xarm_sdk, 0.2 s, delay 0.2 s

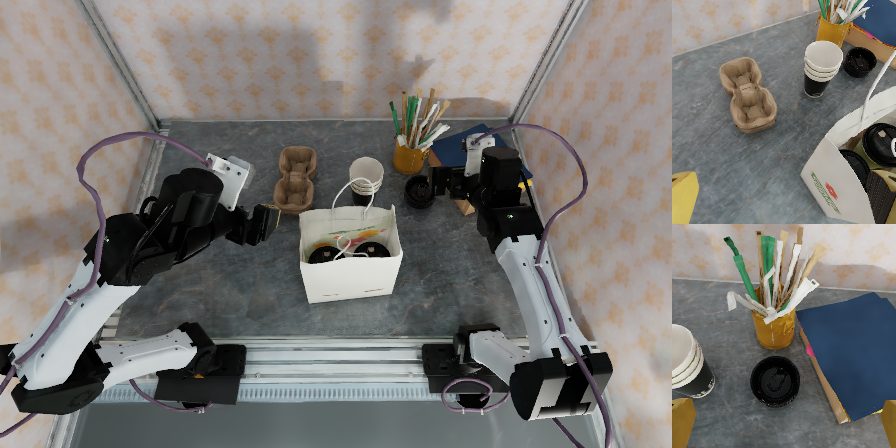R 347 -274 278, 85 8 -52, 9 -100 0, 92. L 209 141 369, 71 -38 -59, -45 -89 2, 82. Camera -176 -15 970, 49 1 -87, 0 -100 -1
right.set_servo_cartesian([346.6, -274.2, 277.9, 179.9, -58.9, 5.2])
right.set_gripper_position(844)
left.set_servo_cartesian([209.0, 141.4, 368.9, 178.1, -53.6, -25.5])
left.set_gripper_position(753)

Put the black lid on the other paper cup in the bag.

right.set_servo_cartesian([346.7, -274.2, 277.7, 179.9, -58.9, 5.2])
right.set_gripper_position(850)
left.set_servo_cartesian([205.4, 154.2, 367.1, 179.7, -51.8, -28.7])
left.set_gripper_position(752)
